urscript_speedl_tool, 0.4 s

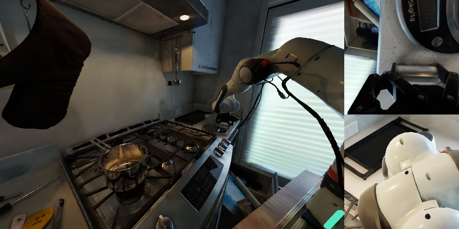R 479 415 990, 13 96 26, -88 -1 47, 80. Camera 426, 0 29 96, 100 0 0

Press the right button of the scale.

speedl(in_tool([0.000, 0.001, 0.001, 0.00, 0.00, 0.01]), a=5)
rq_move(0)
